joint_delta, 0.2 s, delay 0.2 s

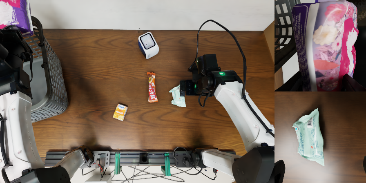R joints 5 86 63 -55 1 5, 300 -222 136, 22 1 -97, 2 -100 0, 91. L joints 26 78 73 -10 6 -80, 408 427 384, 91 33 -26, 29 -6 95, 41. Camera 63 34 789, 33 -1 -94, 0 -100 1

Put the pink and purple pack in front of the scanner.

R500500500500500500501 L415471430514440497494
